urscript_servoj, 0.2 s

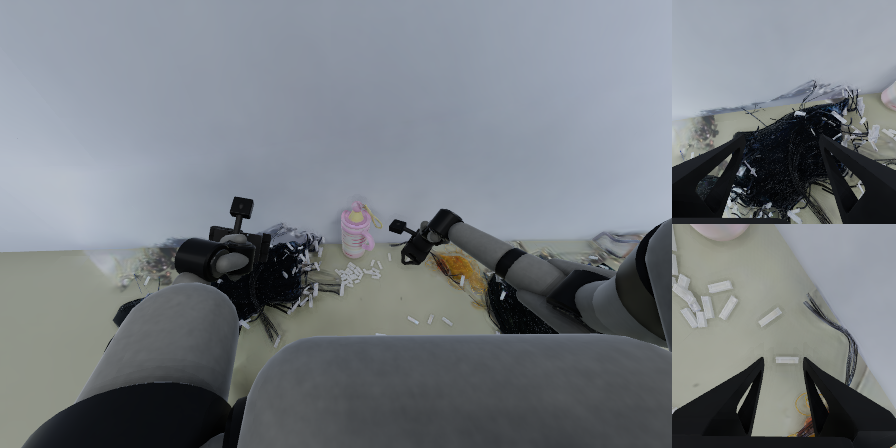R joints -21 31 -35 -85 -7 51 -45, 530 -187 28, 15 21 -97, 80 -61 -1, 47. L joints 26 39 18 -148 39 65 18, 462 290 200, 74 12 -66, -3 -98 -21, 89. Torso joints 693. Base. Camera 63 62 678, 69 -1 -72, -1 -100 0
servoj([-0.3697, 0.5410, -0.6119, -1.4758, -0.1183, 0.8882, -0.7794]) # right
rq_move(122) # right
servoj([0.4509, 0.6838, 0.3065, -2.5806, 0.6830, 1.1345, 0.3100]) # left
rq_move(3) # left
set_torso([0.693])
set_base([0.000, 0.000, 0.0000])

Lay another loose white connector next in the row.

servoj([-0.3697, 0.5389, -0.6085, -1.4675, -0.1269, 0.8847, -0.7818]) # right
rq_move(121) # right
set_base([0.000, 0.000, 0.0002])
